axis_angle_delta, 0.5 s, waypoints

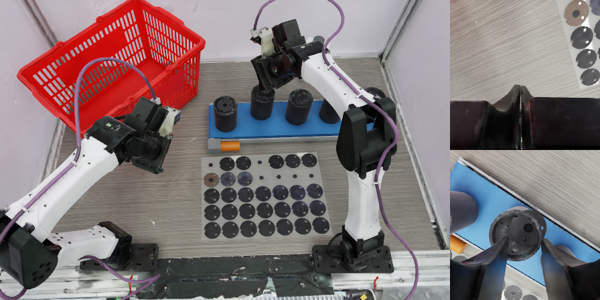R 473 -97 158, 50 36 -79, 57 -82 -1, 40. L 196 196 168, 38 -14 -91, -35 -94 -1, 0. Camera -201 4 945, 50 3 -87, 1 -100 -2

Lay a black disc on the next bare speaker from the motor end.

right position: -1.3 0.7 -0.4; rotation: 0.33 -0.94 0.07 0.4; gripper: 3.9
left rotation: 0.47 0.87 0.13 0.1
